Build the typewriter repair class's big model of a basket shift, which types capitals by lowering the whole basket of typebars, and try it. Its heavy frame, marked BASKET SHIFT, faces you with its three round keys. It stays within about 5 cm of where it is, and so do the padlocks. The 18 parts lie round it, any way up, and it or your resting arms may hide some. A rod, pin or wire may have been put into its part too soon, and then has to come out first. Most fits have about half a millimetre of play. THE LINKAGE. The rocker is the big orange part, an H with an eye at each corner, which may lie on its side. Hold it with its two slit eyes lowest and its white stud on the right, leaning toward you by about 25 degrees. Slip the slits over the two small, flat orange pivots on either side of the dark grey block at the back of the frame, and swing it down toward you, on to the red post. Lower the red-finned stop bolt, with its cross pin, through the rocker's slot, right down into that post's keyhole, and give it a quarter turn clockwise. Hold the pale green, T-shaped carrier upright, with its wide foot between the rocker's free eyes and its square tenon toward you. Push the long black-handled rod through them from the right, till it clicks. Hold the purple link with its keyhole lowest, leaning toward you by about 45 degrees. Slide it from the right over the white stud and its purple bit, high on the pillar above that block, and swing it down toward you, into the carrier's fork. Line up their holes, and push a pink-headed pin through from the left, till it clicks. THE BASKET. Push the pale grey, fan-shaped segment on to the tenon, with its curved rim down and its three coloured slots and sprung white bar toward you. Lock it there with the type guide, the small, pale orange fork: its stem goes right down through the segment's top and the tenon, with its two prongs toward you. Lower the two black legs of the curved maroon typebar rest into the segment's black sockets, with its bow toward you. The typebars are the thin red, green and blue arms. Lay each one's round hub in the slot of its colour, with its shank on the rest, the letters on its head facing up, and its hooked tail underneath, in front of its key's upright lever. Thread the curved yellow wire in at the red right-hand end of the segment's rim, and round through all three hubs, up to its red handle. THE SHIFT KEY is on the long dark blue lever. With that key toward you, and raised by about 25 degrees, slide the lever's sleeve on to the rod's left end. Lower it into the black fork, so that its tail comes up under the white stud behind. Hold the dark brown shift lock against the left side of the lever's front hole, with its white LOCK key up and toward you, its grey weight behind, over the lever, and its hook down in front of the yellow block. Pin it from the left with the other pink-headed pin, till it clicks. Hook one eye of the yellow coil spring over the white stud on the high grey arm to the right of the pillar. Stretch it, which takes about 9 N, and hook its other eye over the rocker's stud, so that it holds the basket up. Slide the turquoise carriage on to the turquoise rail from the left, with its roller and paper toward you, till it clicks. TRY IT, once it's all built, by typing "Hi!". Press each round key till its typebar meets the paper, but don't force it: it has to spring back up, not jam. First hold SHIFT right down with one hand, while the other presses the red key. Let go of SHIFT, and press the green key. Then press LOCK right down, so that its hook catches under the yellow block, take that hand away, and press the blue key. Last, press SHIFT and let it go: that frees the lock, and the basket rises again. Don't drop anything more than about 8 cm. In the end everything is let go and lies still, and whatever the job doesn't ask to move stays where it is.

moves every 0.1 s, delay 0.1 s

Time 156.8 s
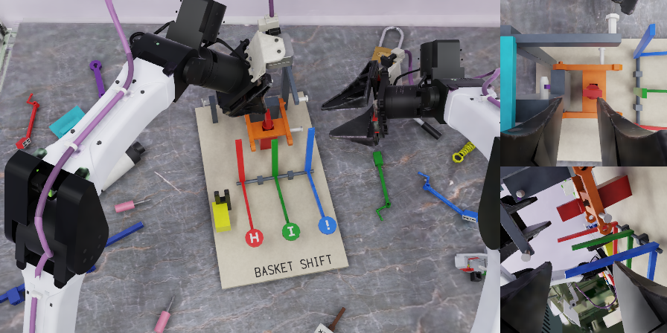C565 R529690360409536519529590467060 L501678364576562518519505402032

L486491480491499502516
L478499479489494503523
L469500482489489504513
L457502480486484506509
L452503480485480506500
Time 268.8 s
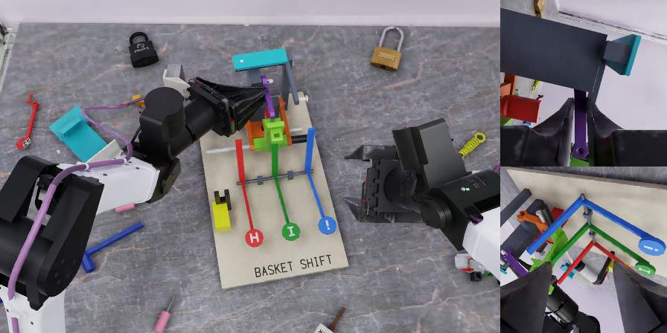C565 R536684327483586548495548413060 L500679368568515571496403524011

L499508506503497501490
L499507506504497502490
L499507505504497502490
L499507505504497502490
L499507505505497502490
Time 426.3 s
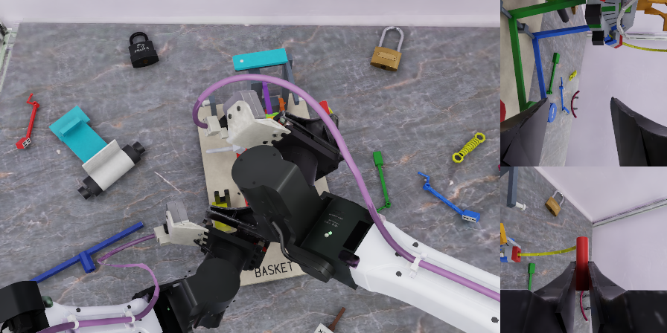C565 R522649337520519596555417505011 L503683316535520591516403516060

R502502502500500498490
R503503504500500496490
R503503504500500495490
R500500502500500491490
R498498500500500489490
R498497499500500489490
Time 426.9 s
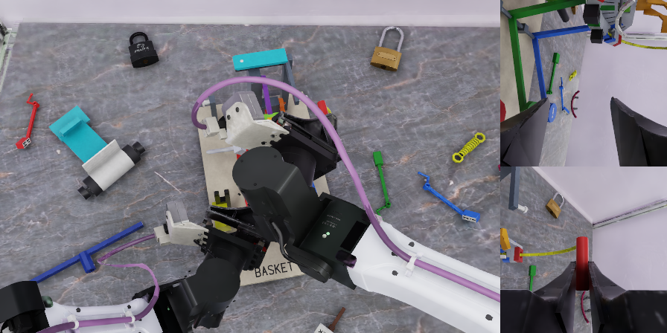C565 R521650338520517596554416504011 L503683316535520591516403516060

R499496499500501488490
R499494498501502486490
R498493497502503485490
R498492496502503484490
R499491496502503483490
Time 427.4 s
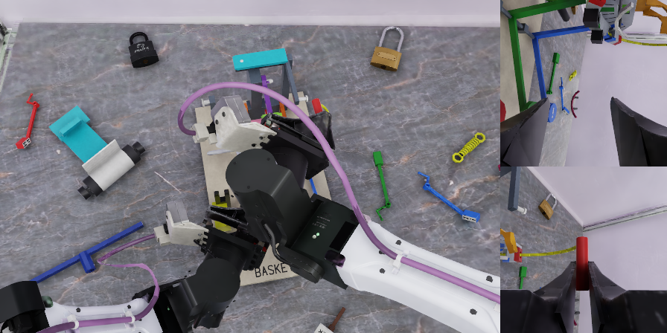C565 R519650339521514597545411503011 L503683316535520591516403516060

R499491496502504483490
R499491495502504482490
R498491495502504482490
R498490494502503482490
R496489494501503481490
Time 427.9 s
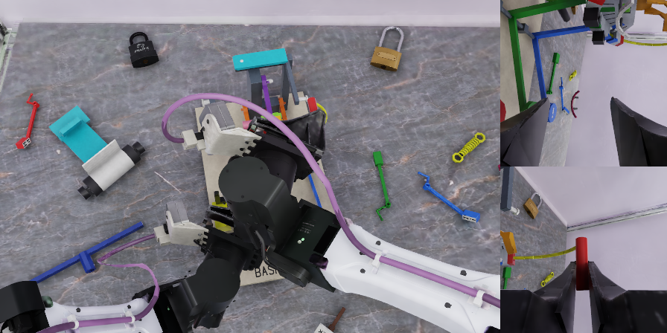C565 R517649339524508597532405500011 L503683316535520591516403516060

R495489493501503481490
R493488493501502482490
R492488492502502483490
R493487492501501486490
R494487492501500490491
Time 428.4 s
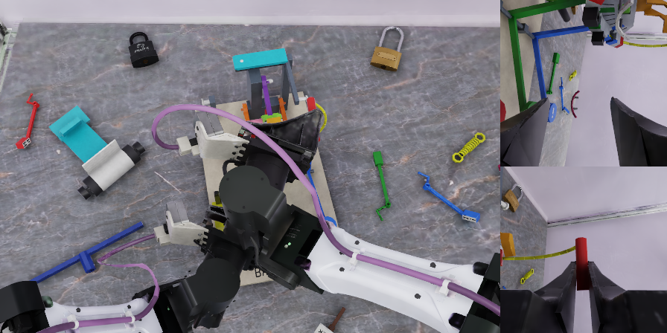C565 R516649339529502596517401497011 L503683316535520591516403516060

R494487492500499493491
R500500500500500500491
R500500500
hold
hold
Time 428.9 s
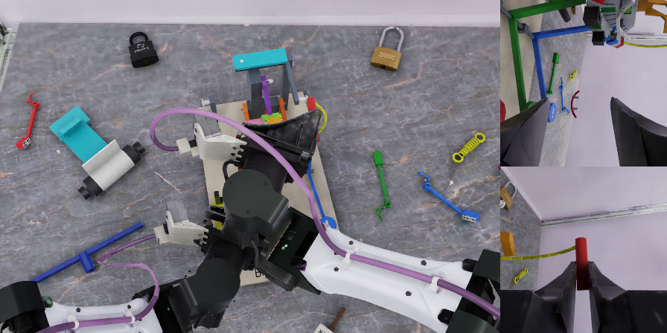C565 R516649339529501596515401496011 L503683316535520591516403516060

R499498500
R499498500
R501499500
R503499500
R505500500500500499517
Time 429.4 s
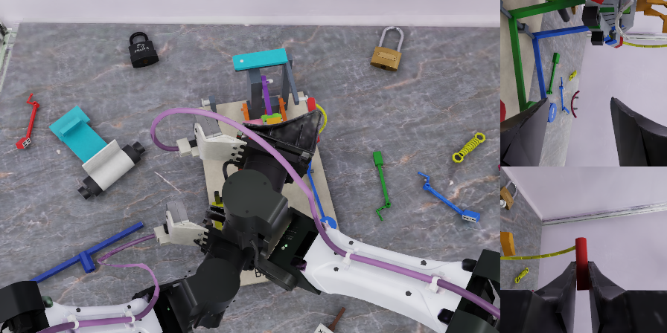C565 R516649339529501596516401496011 L503683316535520591516403516060

R506501501500500499517
R506501500500499499515
R505501500
R505501499499500497500
R505499499499500497500
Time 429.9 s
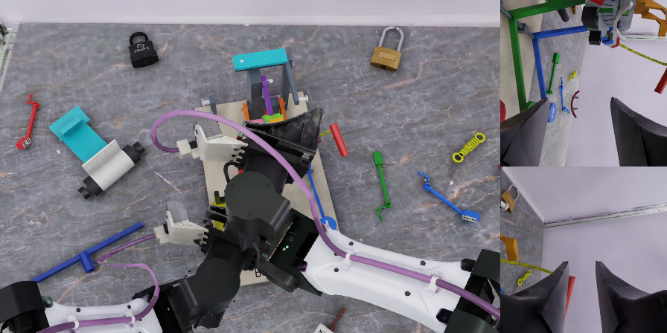C565 R516650339528501596517402495026 L503683316535520591516403516060

R505499499499501497500
R505500499498501496500
R505499499499501496500
R504499499499501497500
R504498499
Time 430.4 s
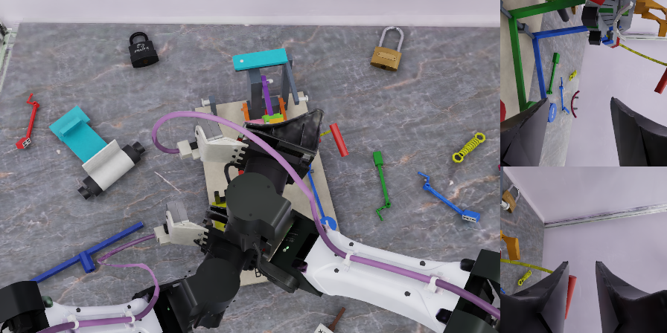C565 R517651338528501596516401496026 L503683316535520591516403516060

R503496500
R503496500
R501498500
hold
hold
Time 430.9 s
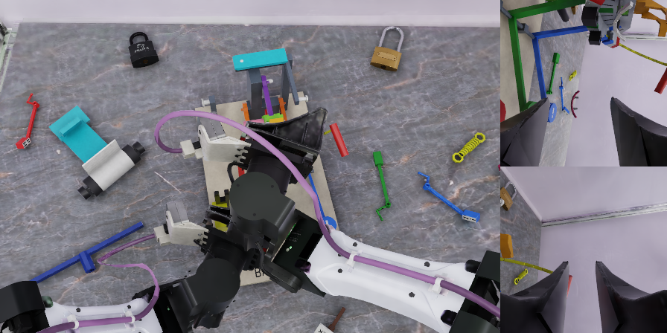C565 R517649338528500596515401496026 L503683316535520591516403516060

hold
R503490500
R507478501
R514468501499498502500
R519460502499496505500
R523467502498491512500
R524479503496486516500
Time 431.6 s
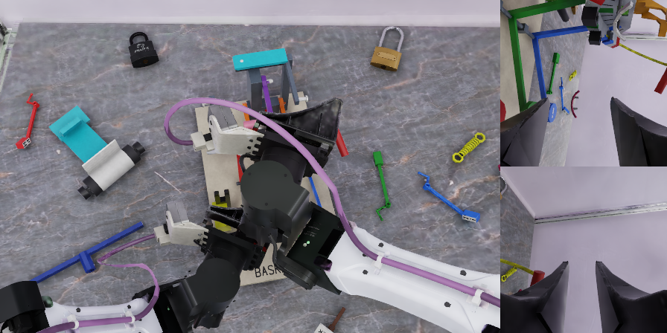C565 R524639338527502596517401497026 L503683316535520591516403516060

R521494503493482518500
R517505504491480518500
R511516503489478518500
R506522504488477517500
R502524503487477518500
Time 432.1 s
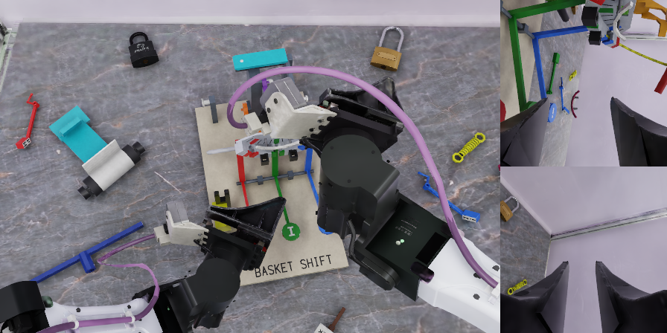C565 R537632339509510599539408506026 L503683316535520591516403516060

R500523502488477519500
R498522501488476520500
R496522501489476521500
R493522501489476521500
R489522500489475522500
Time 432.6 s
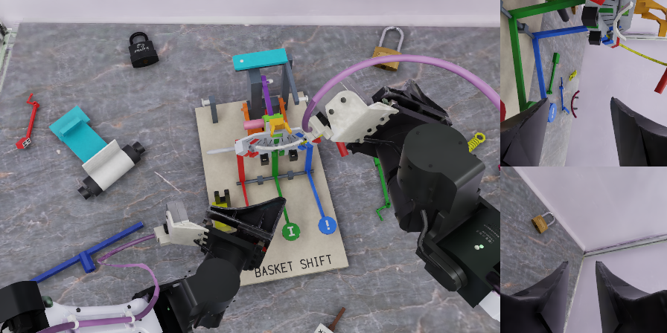C565 R545636340485520597554420525026 L503683316535520591516403516060

R485522499489475522500
R484522498489475522500
R482522498490474522500
R481522498490474523500
R479522498491474523500
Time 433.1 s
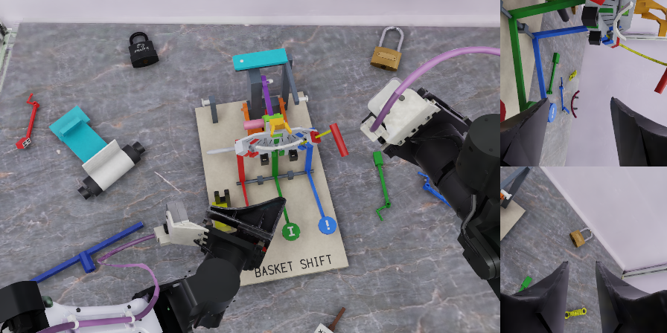C565 R547645340460525588563438547026 L503683316535520591516403516060

R476517498493475524500
R474517499494475524500
R474519499494475524500
R475520499494475524500
R475519499495476524500
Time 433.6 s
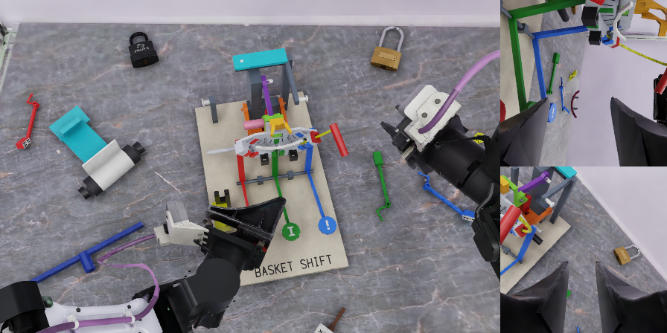C565 R544655340436521574564462566026 L503683316535520591516403516060

R474518498495476523500
R474516497496477522500
R479508497499482517500
R481505496500485514500
R483502496502488511500
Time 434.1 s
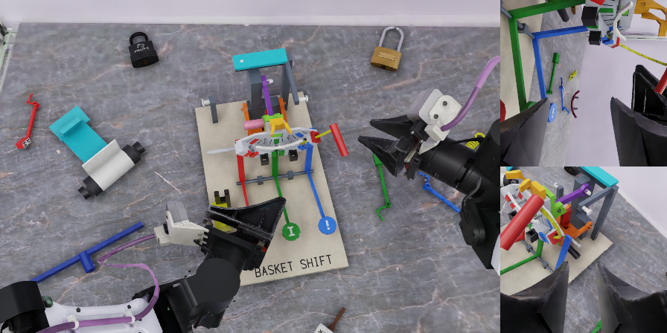C565 R538664340419510558556482581026 L503683316535520591516403516060

R485504497501489510500
R487508497500491508500
R488508497499492507500
R488507496499493506500
R489507496499493506500
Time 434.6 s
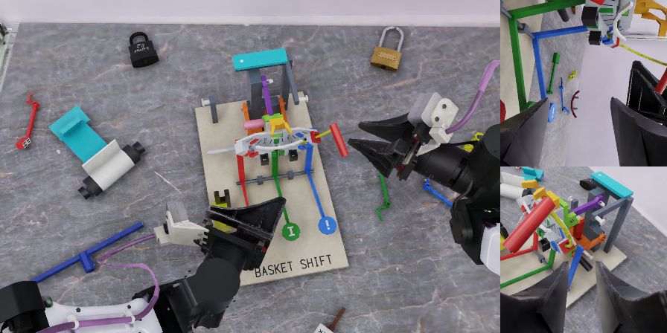C565 R535665341415502552552487585026 L503683316535520591516403516060

R489509496498493505500
R491509497498494504500
R492507497499495503500
R493506496499496502500
R494505496499497502500
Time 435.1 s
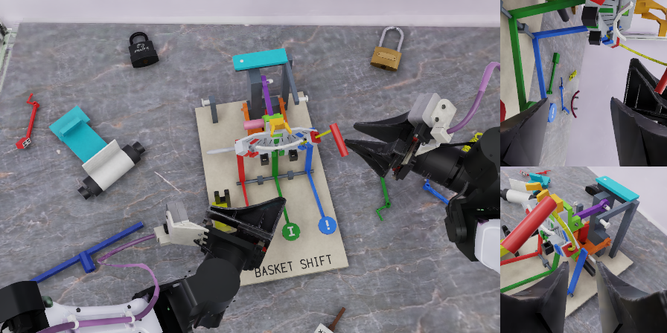C565 R534666341413499550549488586026 L503683316535520591516403516060

R494507496498497501500
R494507496498497501500
R494507497498497501500
R496505498
R498502499
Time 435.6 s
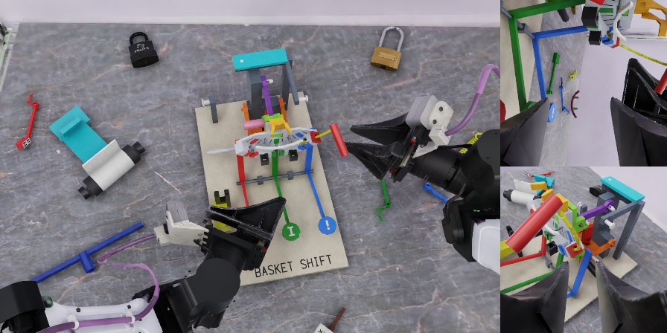C565 R532668340412499548547490588026 L503683316535520591516403516060

hold
hold
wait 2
R498500502
R495501504
R495501504
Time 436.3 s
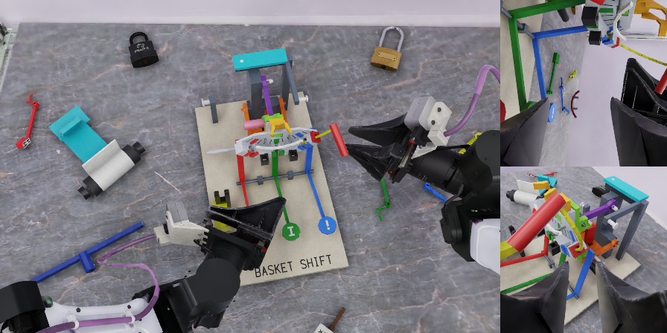C565 R531668340411499546546490588026 L503683316535520591516403516060

R494501507
R495499509
R496497510501502499500
R496495511502502499500
R496493513502503499500
